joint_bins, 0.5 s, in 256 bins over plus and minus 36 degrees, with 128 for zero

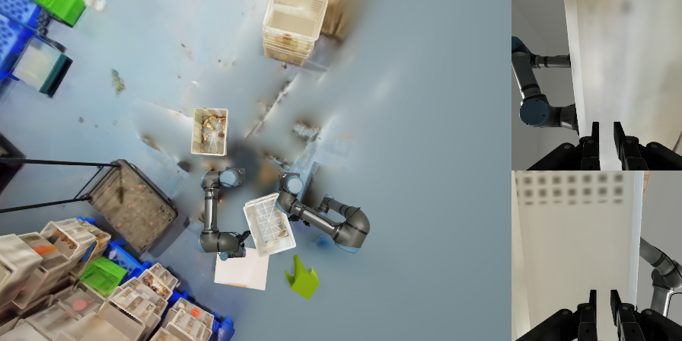R joints -201 -152 -120 -87 47 89, -355 -272 300, -39 92 0, 0 0 100, 20. L joints 99 -166 -65 -131 149 -92, -499 56 299, 62 -78 0, 0 0 -100, 20. Camera 85 6 1641, -1 4 -100, 9 -100 -4

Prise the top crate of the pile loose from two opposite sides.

128 145 121 119 128 128 59 128 140 121 123 128 128 59
